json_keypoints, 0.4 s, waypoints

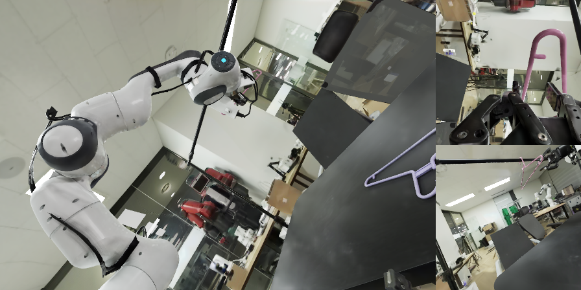R 728 -46 567, 66 75 -2, 0 2 100, 43. Camera -54 -561 353, 68 71 19, 47 -23 -85
{"arm": {"points": [648.9, -135.9, 569.1, 728.3, -46.6, 535.8, 728.4, -45.3, 598.3]}}

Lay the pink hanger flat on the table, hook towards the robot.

{"arm": {"points": [681.1, -114.0, 565.0, 761.7, -25.0, 534.0, 761.5, -24.9, 596.4]}}
